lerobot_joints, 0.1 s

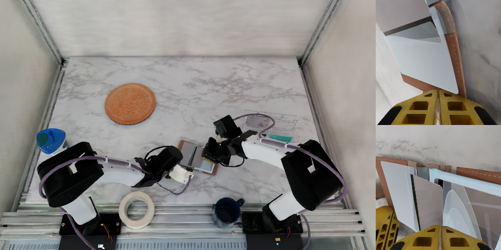R joints 33 88 40 -18 -22 55, 234 -85 28, 13 51 -85, -28 -80 -53, 0. L joints -57 95 34 11 -21 76, 239 25 13, 60 -33 -72, -57 46 -68, 0. Camera -164 -6 944, 51 -2 -86, -1 -100 1
{"right_j1.pos": 33.2, "right_j2.pos": 87.6, "right_j3.pos": 40.3, "right_j4.pos": -18.1, "right_j5.pos": -21.8, "right_j6.pos": 54.5, "right_grip.pos": 0, "left_j1.pos": -57.4, "left_j2.pos": 94.7, "left_j3.pos": 33.8, "left_j4.pos": 11.2, "left_j5.pos": -20.9, "left_j6.pos": 75.5, "left_grip.pos": 0}

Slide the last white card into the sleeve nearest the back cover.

{"right_j1.pos": 32.2, "right_j2.pos": 86.2, "right_j3.pos": 38.7, "right_j4.pos": -15.4, "right_j5.pos": -24.1, "right_j6.pos": 52.8, "right_grip.pos": 0, "left_j1.pos": -57.7, "left_j2.pos": 95.4, "left_j3.pos": 33.0, "left_j4.pos": 9.1, "left_j5.pos": -19.2, "left_j6.pos": 75.6, "left_grip.pos": 0}
